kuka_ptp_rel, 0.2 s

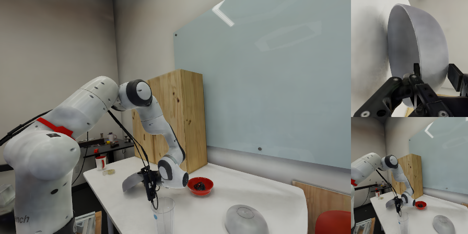R joints 31 46 -9 -118 85 93 -77, 330 412 107, -48 86 -16, -10 13 99, 44. Camera 156 -485 511, 45 89 -5, 89 -45 -6

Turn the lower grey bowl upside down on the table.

PTP_REL {A1 1.22, A2 0.11, A3 -0.29, A4 0.01, A5 -0.12, A6 2.95, A7 0.37}
GRIP(69.8)
